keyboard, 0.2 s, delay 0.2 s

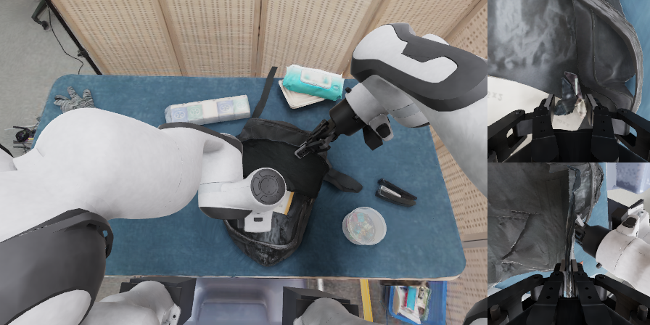R 154 598 268, -62 73 -29, -29 -55 -78, 5. L 24 800 184, -8 99 14, -100 -8 -3, 36. Camera 841, 1 93 36, 100 -1 0

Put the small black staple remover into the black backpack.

R> x5 L> x36
